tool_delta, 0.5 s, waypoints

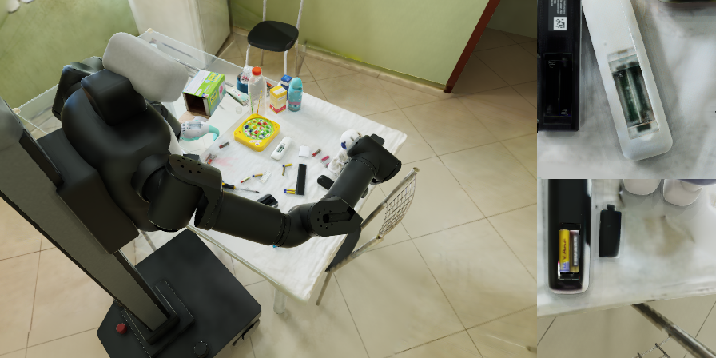R 308 984 696, 18 95 25, 77 2 -64, 46. L -327 1046 730, 11 99 -2, -21 0 -98, 42. Camera 1090, 1 80 60, 100 -1 0

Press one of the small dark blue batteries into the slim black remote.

R500500500500500500501 L504501507500500500458
